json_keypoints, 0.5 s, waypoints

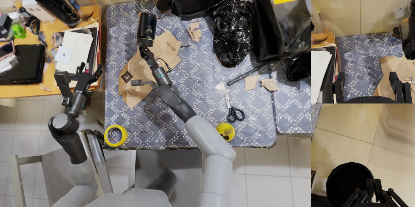R 689 43 174, 85 50 18, -33 23 92, 5. L 569 231 244, 95 -15 -26, -15 -99 1, 72. Camera 288 -198 956, 16 20 -97, 3 -98 -20
{"right": {"points": [587.8, -17.5, 152.9, 693.3, 40.1, 162.4, 685.2, 45.8, 185.4]}, "left": {"points": [454.6, 248.8, 275.9, 562.2, 185.6, 244.8, 575.9, 277.0, 244.2]}}

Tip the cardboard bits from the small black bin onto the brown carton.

{"right": {"points": [575.5, -32.0, 166.9, 681.6, 24.9, 170.9, 682.9, 17.5, 189.4]}}
